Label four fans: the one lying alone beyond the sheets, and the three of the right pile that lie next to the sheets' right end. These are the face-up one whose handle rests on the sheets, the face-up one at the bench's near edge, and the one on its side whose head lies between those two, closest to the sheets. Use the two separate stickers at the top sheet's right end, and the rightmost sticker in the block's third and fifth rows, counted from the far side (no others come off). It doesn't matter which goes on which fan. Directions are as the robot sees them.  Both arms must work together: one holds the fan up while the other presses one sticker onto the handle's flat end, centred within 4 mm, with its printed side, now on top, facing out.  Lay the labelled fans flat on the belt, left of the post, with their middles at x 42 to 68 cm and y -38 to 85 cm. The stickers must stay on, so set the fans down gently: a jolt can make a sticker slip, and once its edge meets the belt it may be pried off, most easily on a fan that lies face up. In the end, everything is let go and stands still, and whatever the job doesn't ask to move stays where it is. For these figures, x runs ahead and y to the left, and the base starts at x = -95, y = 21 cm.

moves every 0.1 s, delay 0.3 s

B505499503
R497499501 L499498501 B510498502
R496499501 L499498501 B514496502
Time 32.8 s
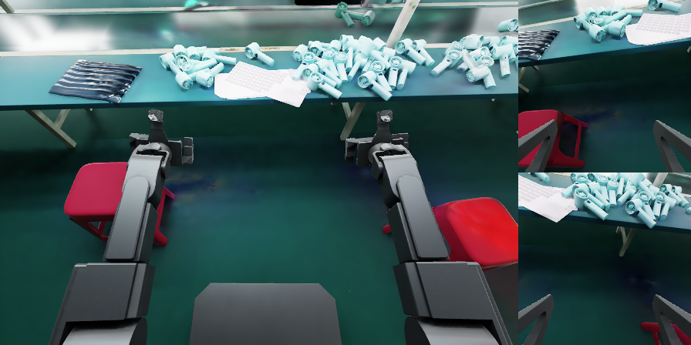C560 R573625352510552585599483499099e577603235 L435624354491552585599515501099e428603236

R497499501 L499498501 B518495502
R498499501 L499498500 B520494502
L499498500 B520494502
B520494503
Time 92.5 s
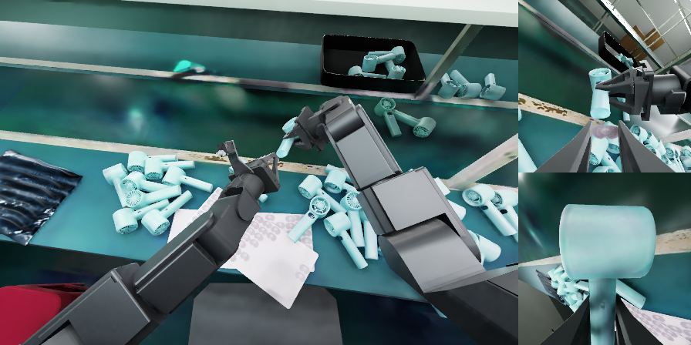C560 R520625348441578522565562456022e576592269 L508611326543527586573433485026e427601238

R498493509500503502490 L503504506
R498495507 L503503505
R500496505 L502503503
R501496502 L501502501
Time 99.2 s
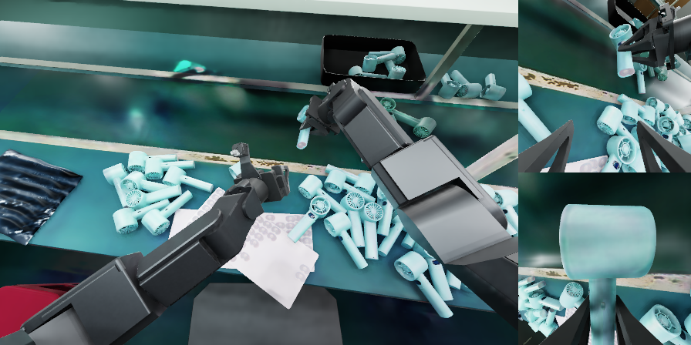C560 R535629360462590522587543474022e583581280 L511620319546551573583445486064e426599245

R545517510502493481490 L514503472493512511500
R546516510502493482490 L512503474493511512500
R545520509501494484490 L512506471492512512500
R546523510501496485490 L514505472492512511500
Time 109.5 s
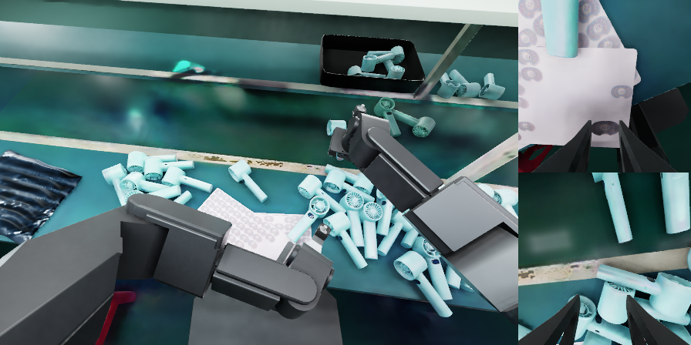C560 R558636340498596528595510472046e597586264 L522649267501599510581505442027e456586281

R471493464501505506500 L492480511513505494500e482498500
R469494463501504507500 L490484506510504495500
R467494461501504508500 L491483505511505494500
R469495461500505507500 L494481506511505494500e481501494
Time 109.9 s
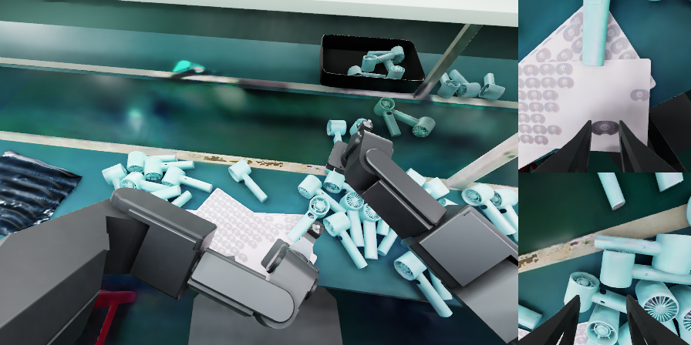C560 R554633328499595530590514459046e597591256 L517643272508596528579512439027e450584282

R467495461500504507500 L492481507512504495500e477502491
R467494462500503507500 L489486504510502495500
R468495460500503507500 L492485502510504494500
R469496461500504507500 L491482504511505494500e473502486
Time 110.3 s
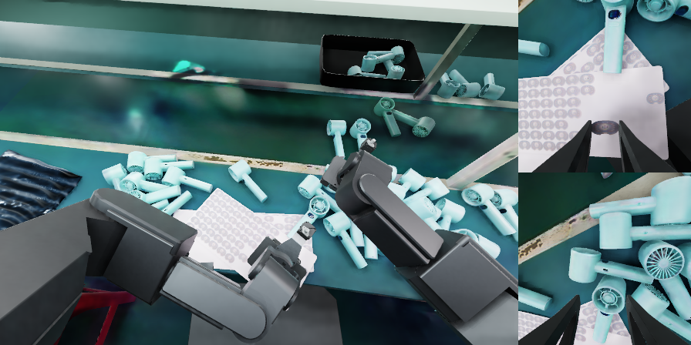C560 R549632316497595532584520449046e594595248 L513639275514589542576517437027e444584281

R468498460500505507500e471517463 L489480507513505494500e467503481
R472499468500503506500e470515464 L488487503508501495500
R475513476497501508500 L490482508512503494500
R487519492499500504500 L491476510516505492500e471497484
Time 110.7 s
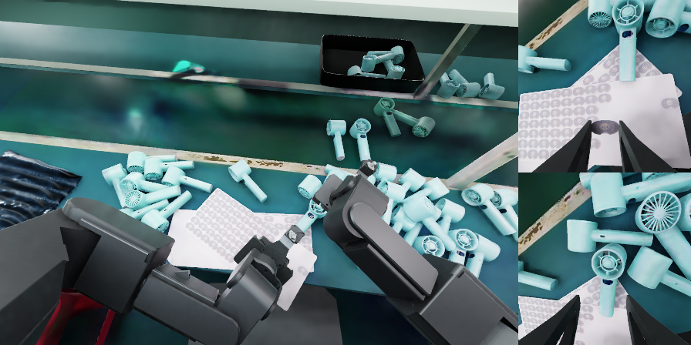C560 R542629302497593536575526440046e588600238 L507634279523579557573525437027e433585277

R492522496498501503500e469507467 L483478508516505493500e464495479
R490527496496500503500e470506473 L479481508515502493500
R491520495496501503500 L485476511517504493500
R493509495497499501500 L486476510517505493500
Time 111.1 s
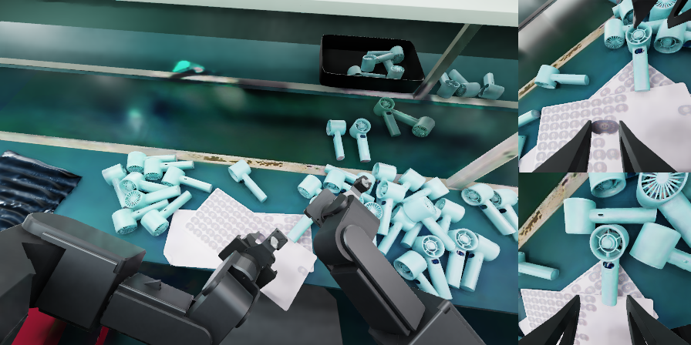C560 R537633297494592538573530438046e578604225 L501628282532564570572532438027e421584271

R493502497 L491485505509503496500e482493490
R492502497 L492487506508502497500e484494490
R492502497e493500496 L495481507511503493500
R492502497e492500495 L491484508511503495500
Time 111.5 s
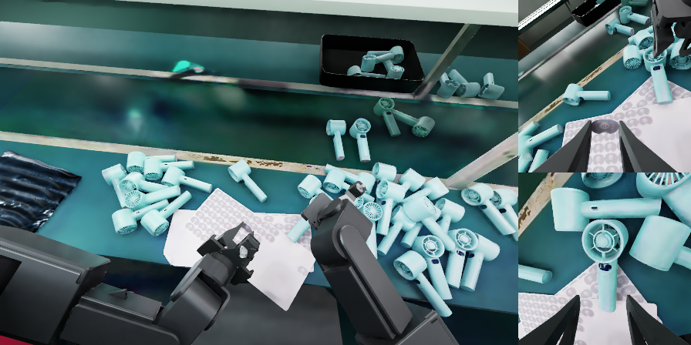C560 R536638296493593536571530436046e572606219 L493622285540544580571540442027e410581266

R492503496 L493491506506500498500
R495502497 L497491506505501498500
R498500499 L499489505506502497500
L494491507506501498500
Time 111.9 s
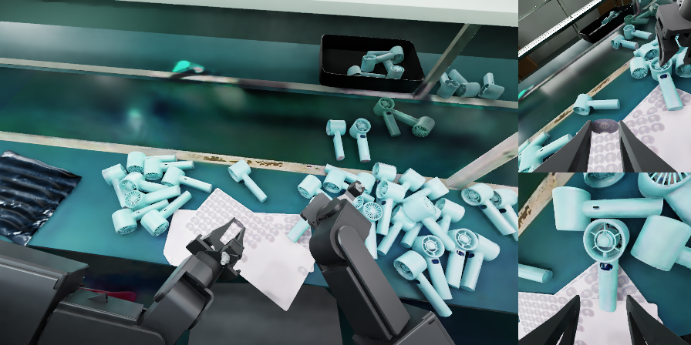C560 R535639296493593536572530437046e571606219 L489618287546532583571542444027e404578262

L496491507506501498500
L496492507506501498500
L496492508507501498500e494497495
L496493508506500499500e494497495
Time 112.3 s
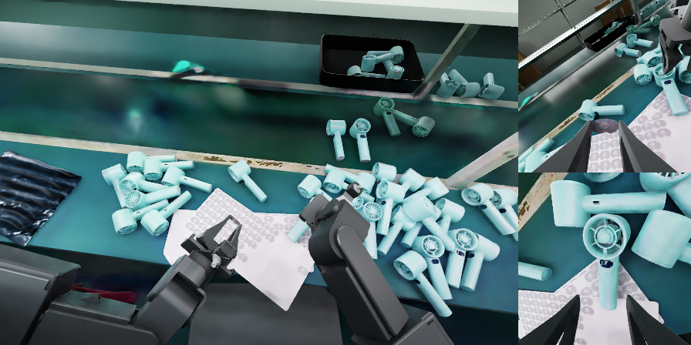C560 R535639296492593535572530437046e570606218 L488615287548525584572544445027e402577262

L498496505503499500500
L501497503
L503496503
L502496503
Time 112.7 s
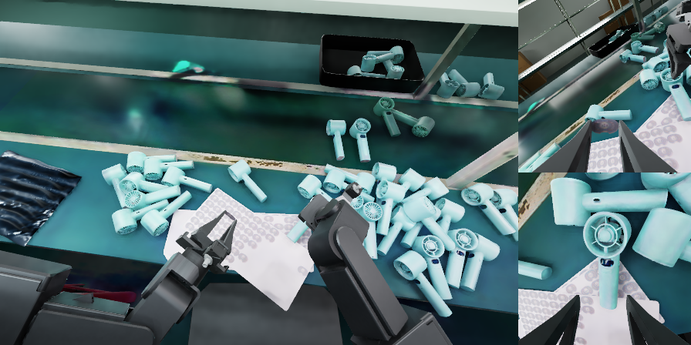C560 R534639296492593535572530437046e570606218 L485614289549519585572546448027e399576260

L503496503
L502496503
L503496502
L502497502
L502497502
L501498502
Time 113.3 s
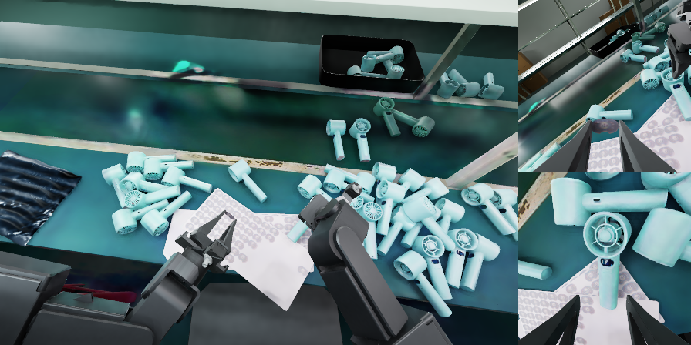C560 R534639296492593535572530437046e570606218 L485614289549519585572546448027e399576260

L501498501
hold
R498508503495501494508
R495516506490502488508
R488518513489500488510
R490517514490500488507e477499533
R497518508492499490500e477500513
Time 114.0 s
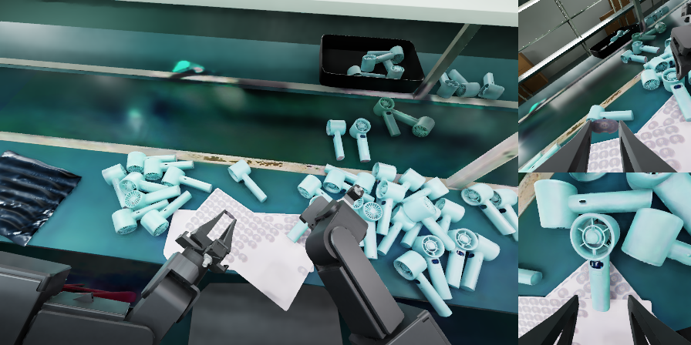C560 R536642294499596530571522433051e569606220 L485613290549519585572546448027e399576260

R495520501492500496500
R504516503496501497500
R507514508499501497500
R503512508e491500499
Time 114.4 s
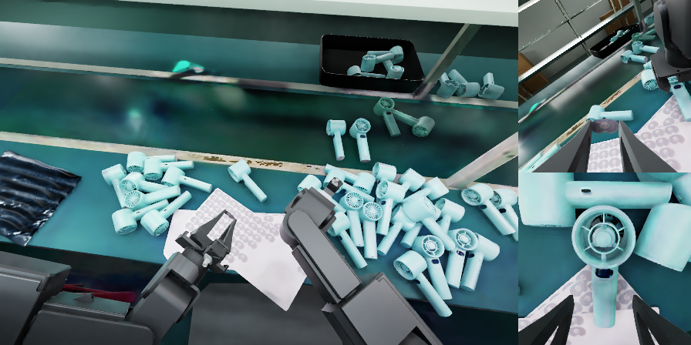C560 R532649298512598517573503432058e562606231 L485613290549519585572546448027e399576260

R500512507e490500498
R500507503
R502502500
R501498501
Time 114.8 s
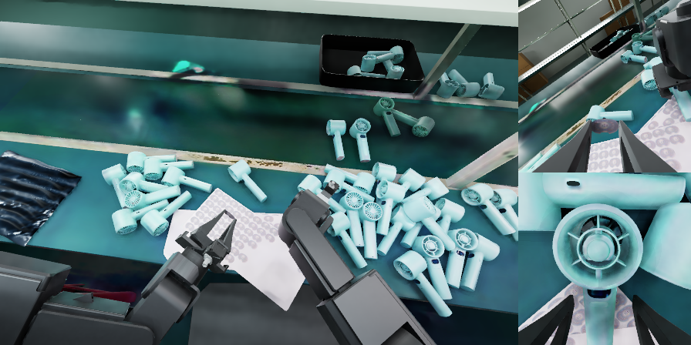C560 R534654299516598515573499432058e560606231 L485613290549518585572546448027e399576260

R501498502
R501498502501500500460
R501498502501500500460
R501498501500500500460
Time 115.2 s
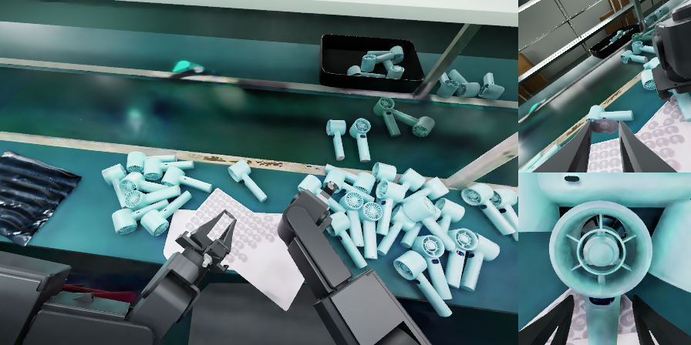C560 R534656299515598515573499431058e558606231 L485613290549518585572546448027e399576260

R501498501500500500471
R501498502501499500471
R501499502501499500471
hold
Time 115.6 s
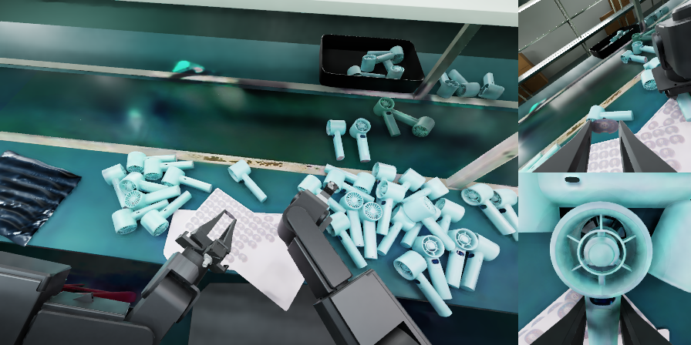C560 R534656299515598515573499431031e558606231 L485613290549518585572546448027e399576260

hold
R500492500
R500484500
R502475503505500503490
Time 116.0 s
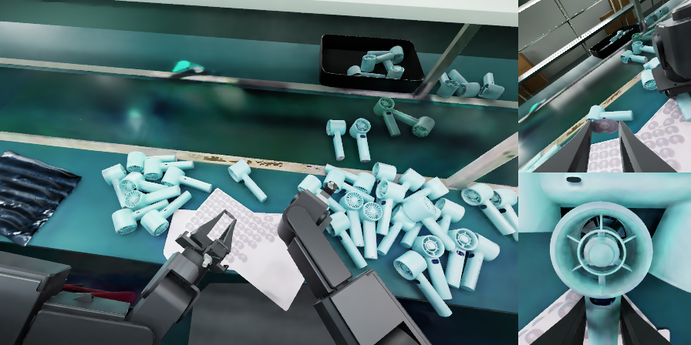C560 R534656299515598515573499431031e558606231 L485613290549518585572546448027e399576260

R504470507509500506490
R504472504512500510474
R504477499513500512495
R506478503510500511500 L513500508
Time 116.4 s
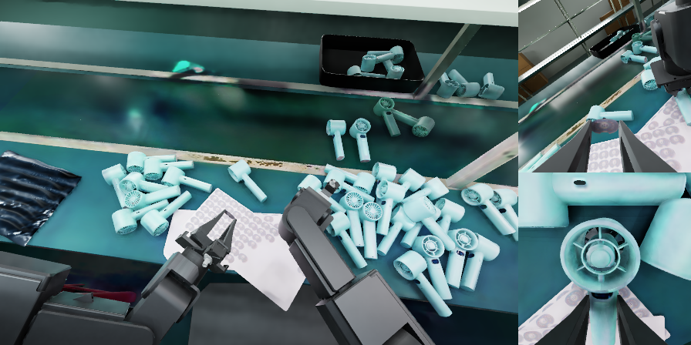C560 R533652299512598515572501431027e559606231 L485613290549518585572546448027e399576260

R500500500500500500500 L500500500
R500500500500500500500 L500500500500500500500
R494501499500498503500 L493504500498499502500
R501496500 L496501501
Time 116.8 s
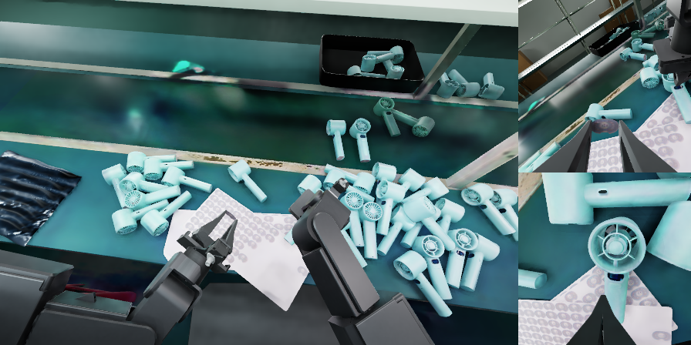C560 R532644300497596528571522434000e562607223 L487614290549519585572546448027e400576260

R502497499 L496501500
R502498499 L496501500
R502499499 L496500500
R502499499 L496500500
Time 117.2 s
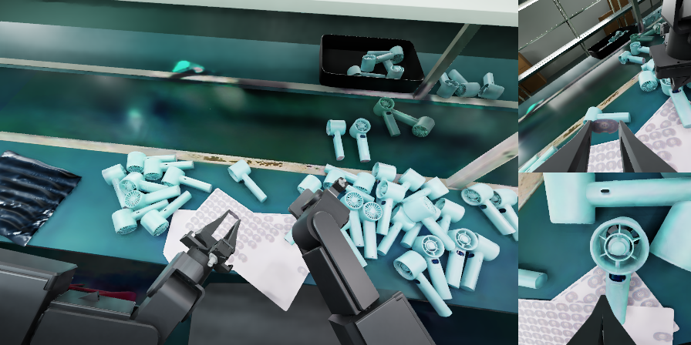C560 R530644300495596528572523435000e562607224 L487614290550519585572546448027e401577260

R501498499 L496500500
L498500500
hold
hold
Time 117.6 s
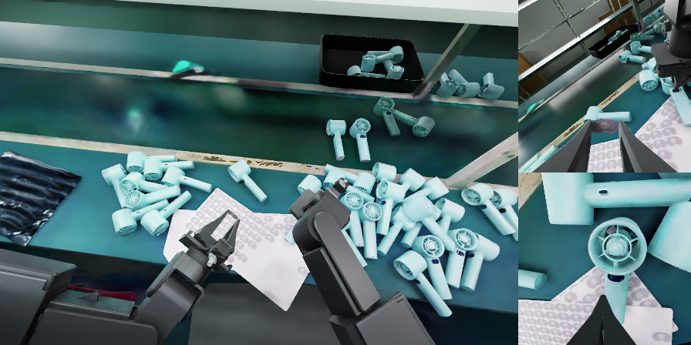C560 R531644299495596528572523434000e562607223 L487614290549519585572546448027e400576260

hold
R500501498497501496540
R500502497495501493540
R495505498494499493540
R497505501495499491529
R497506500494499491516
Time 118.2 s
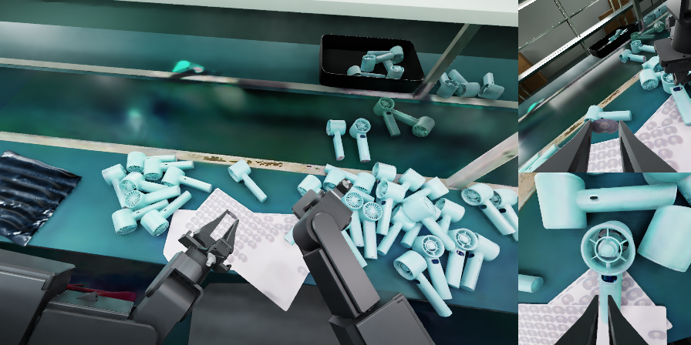C560 R532644298499597526571519432019e562607224 L486614290549519585572546448027e400576260

R497506499493500492507
R499508501495500493500e480500501
R498510502497499495500e476500494
R493515497496502500500
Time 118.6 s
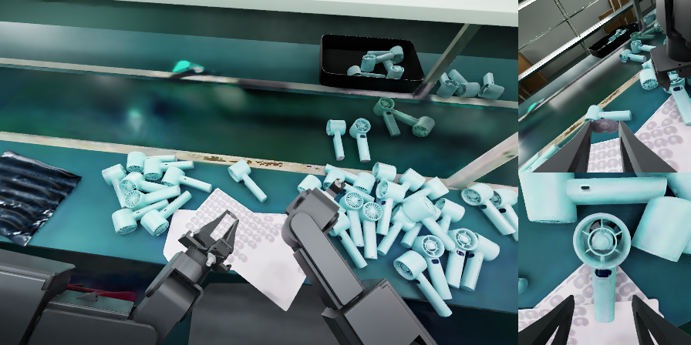C560 R532645297510598518571506430058e561607229 L486614290549519585572546448027e400576260

R498519497496500500500
R501518499
R501516501
R500516501
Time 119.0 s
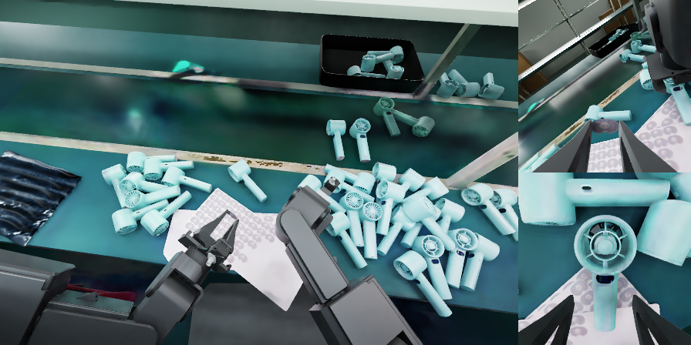C560 R532647298515597517572501431058e556607229 L486614290549519585572546448027e400576260

R499516501
R497510500
R495504498
R495501500
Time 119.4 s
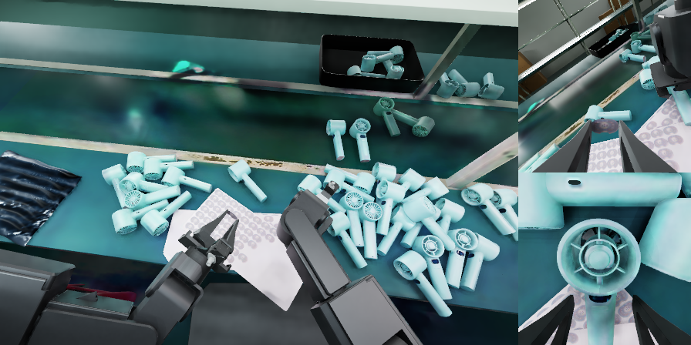C560 R534654298516598516572500431058e556607229 L486614290549519585572546448027e400576260

R495501500
R495501500500500500460
R495501500499500500460
R496501499499500501460
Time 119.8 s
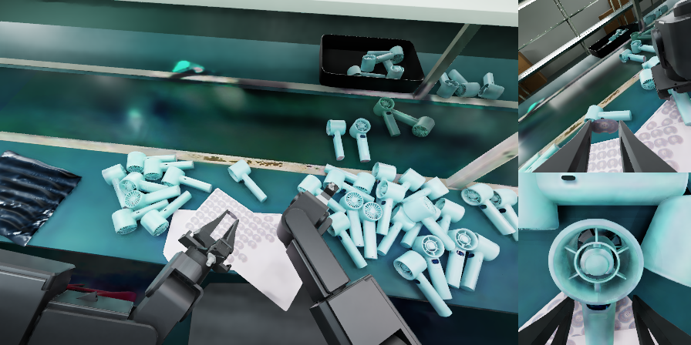C560 R534655298516598515572499431058e556607228 L486614290549519585572546448027e400576260

R499501500500500500471
R499501499499500500471
R499501500499500500471
hold
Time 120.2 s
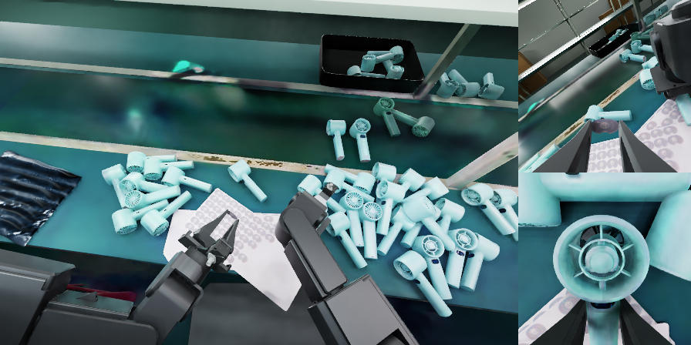C560 R533656298516598515572499431031e555607228 L486614290549519585572546448027e400576260

hold
R500493499
R500486499
R501477503505499503490
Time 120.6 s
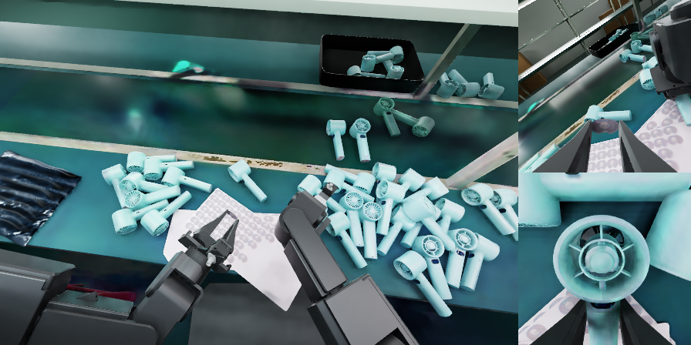C560 R533656298516598515572499430031e555607229 L486614290549519585572546448027e400576260

R501469507510499507490
R505467506515500510490
R508471503516500512490
R509473507511500511490 L513500508
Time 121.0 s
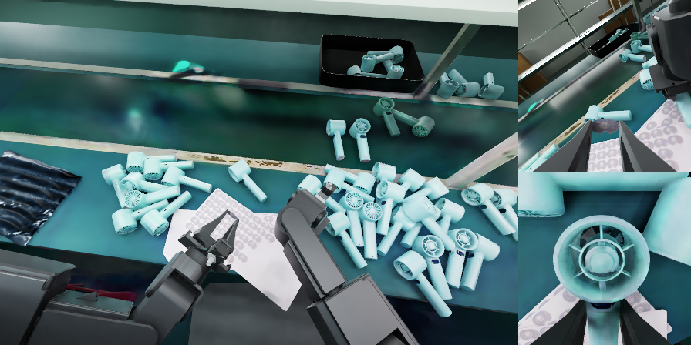C560 R530652297511598514572502430031e555607228 L486614290549519585572546448027e400576260

R510472517509499510490 L525500516
R508475522508498508490e523498514 L531496519
R507474529504497506490e527497531 L532494522503500498500
R506474538502493505490 L529499521e523510510
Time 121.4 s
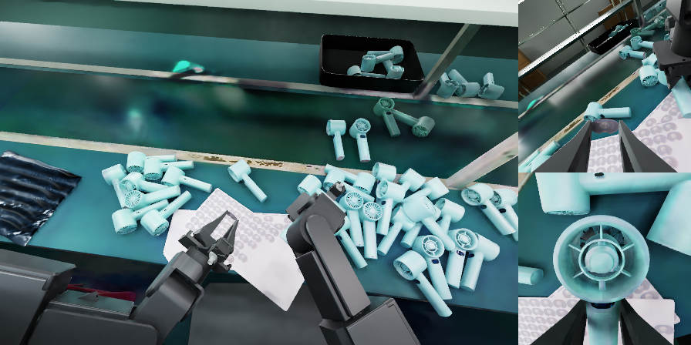C560 R528644298493596526571523433031e558607222 L488616290548522585572546447027e401577261

R501475543502493506490 L531498521503500500500e524510509
R500480538499493507490 L528498521503500499500
R504484535497493506490e526487546 L526500519
R509484536499495504490e529484545 L523499521
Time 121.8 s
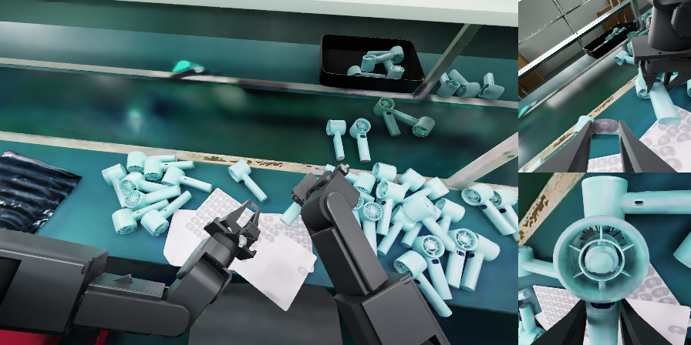C560 R527636308478594527571534438031e565606232 L499616297548522585572545447027e410581266

R513488527502496499490 L516497516
R506491518500497501490 L510498512
R501493514498496503490 L506500510
R504490520500497502490e519485527 L507498511
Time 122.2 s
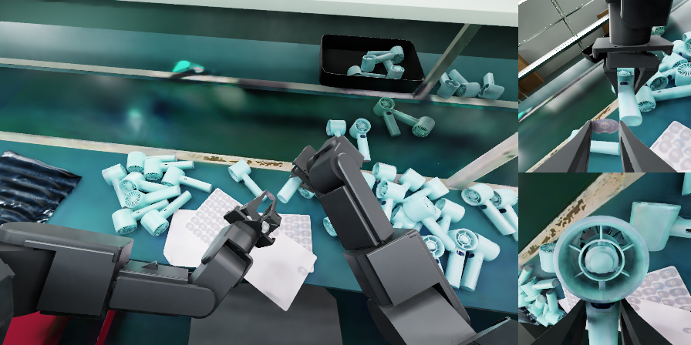C560 R525631320465592520571540442030e570602247 L507616302549521585572545447027e417583269

R506488520501498502490e522484526 L507497510
R514492516502497497490 L506497509
R509495511501499499490 L505498508
R505494510501499500490 L506497508
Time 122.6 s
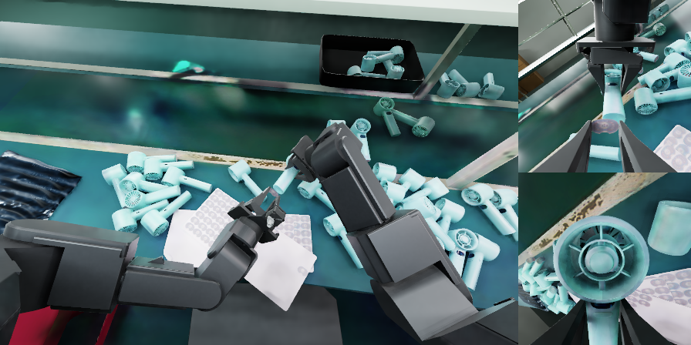C560 R522628325457589514571543445030e572599255 L509617305549521585572545448027e419584270

R504492511501499501490e516487516 L506497507
R504491512501499501490e518485518 L506496507
R513492513502498497490 L506497507
R511495508 L505496507
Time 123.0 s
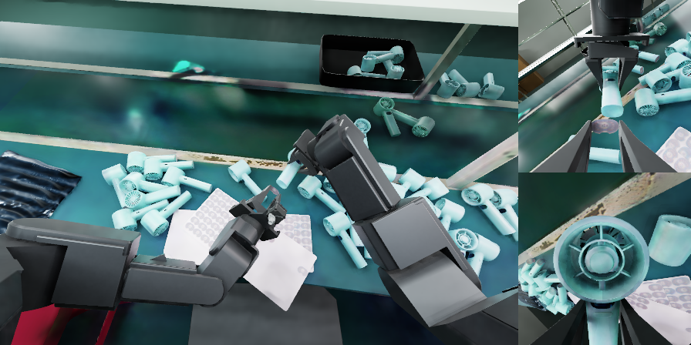C560 R522628328455588512572544446030e576596260 L510618306549521585572546448027e420584271

R508497504 L505496506
R507497503 L504496505
R507496503 L504496505
R507496503 L504496504
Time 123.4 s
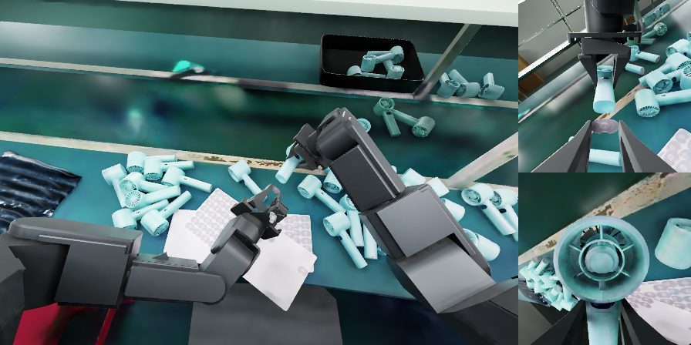C560 R522626331454588511572544447030e579594264 L510618307549521585572546448027e420584271

R507496503 L504496504
R506496503 L503496503
R504496503 L502497502
R501496502 L501498501
R500497501
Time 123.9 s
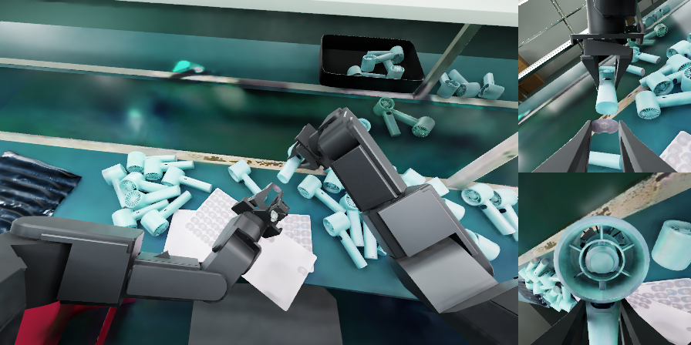C560 R524627331455589512572544446030e579593264 L511618308549520585572546448027e421584271

R500497500
R500498500
hold
hold
hold
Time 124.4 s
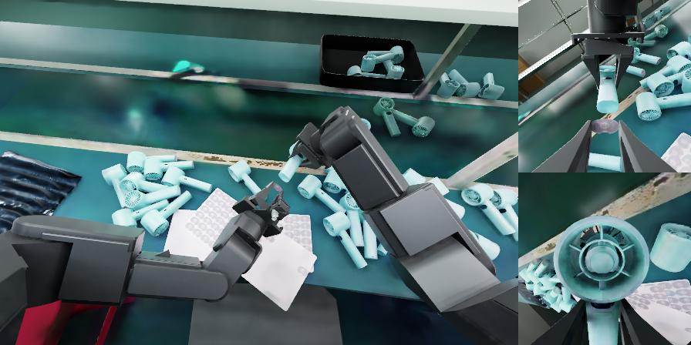C560 R524626332455589512573544447031e580593265 L511617308549520585572546448027e421584272

L504499502
L507499503
L506499503
L503501504
L501502506
L501502505
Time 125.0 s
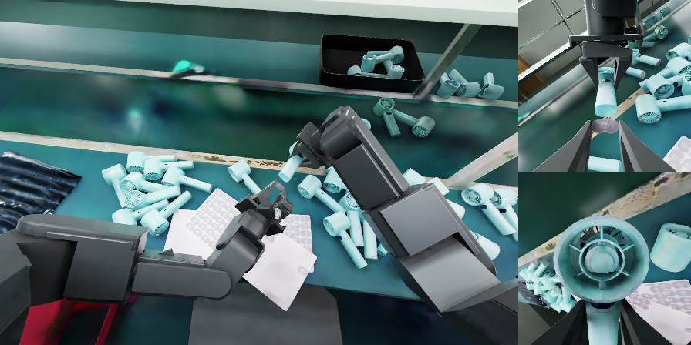C560 R524626332455589512573544447031e580593265 L513617309549519585572546448027e422584272

L502501504
L502503505
L501502504
L500501503
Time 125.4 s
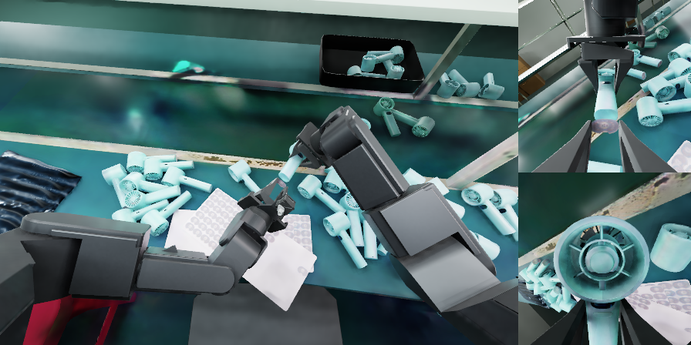C560 R524626332455589512573544447031e580593265 L514617311549519585572546448027e423584273

hold
hold
hold
hold
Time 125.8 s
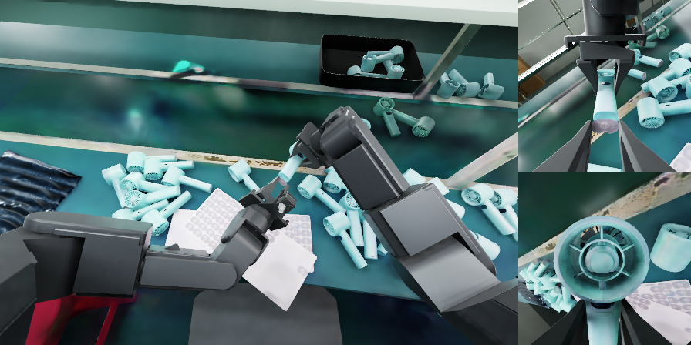C560 R524626332455589512573544447031e580593265 L514618312549519585572546448027e424584273

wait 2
L501501503
L503503506
L502501506
L501500505
L501501505
L501501506
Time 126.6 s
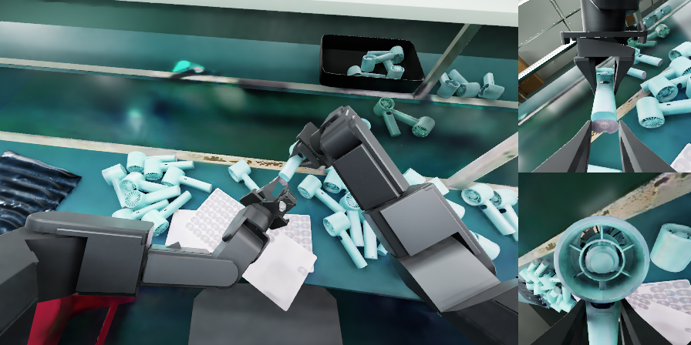C560 R524626332455589512573544447031e580593265 L515619313549520585572546448027e425584273

L502500505
L502499505
L502500504
L501499505
